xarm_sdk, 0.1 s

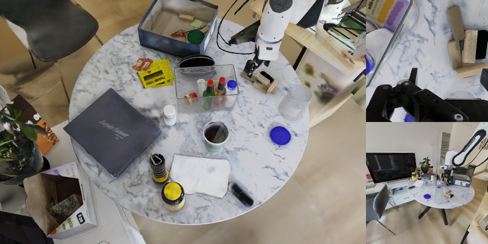R 498 36 146, -2 2 -100, -99 10 2, 88. Camera 1200 360 1094, -30 -33 -89, -74 67 0
arm.set_servo_cartesian([497.7, 35.8, 145.6, 179.0, 0.8, -95.9])
arm.set_gripper_position(850)

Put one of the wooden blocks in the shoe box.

arm.set_servo_cartesian([469.8, 57.5, 140.5, 179.8, 0.2, -88.4])
arm.set_gripper_position(849)
